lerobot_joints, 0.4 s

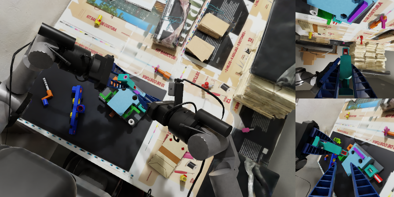R joints -32 -71 26 -114 -112 47 -86, 379 -79 201, 24 82 -52, 47 -57 -68, 32. L joints -38 31 -8 -109 79 82 -59, 399 -3 210, 16 -82 -55, 97 24 -8, 24. Camera 229 -168 971, 19 10 -98, 44 -90 0
{"right_j1.pos": -32.4, "right_j2.pos": -71.0, "right_j3.pos": 26.2, "right_j4.pos": -114.3, "right_j5.pos": -112.4, "right_j6.pos": 47.2, "right_j7.pos": -85.9, "right_grip.pos": 31, "left_j1.pos": -37.6, "left_j2.pos": 30.5, "left_j3.pos": -7.5, "left_j4.pos": -108.7, "left_j5.pos": 79.5, "left_j6.pos": 82.3, "left_j7.pos": -59.2, "left_grip.pos": 23}

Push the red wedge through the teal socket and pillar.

{"right_j1.pos": -28.0, "right_j2.pos": -68.3, "right_j3.pos": 25.2, "right_j4.pos": -112.4, "right_j5.pos": -106.4, "right_j6.pos": 50.8, "right_j7.pos": -103.6, "right_grip.pos": 31, "left_j1.pos": -47.1, "left_j2.pos": 29.1, "left_j3.pos": -16.4, "left_j4.pos": -102.2, "left_j5.pos": 76.5, "left_j6.pos": 87.4, "left_j7.pos": -54.7, "left_grip.pos": 9}
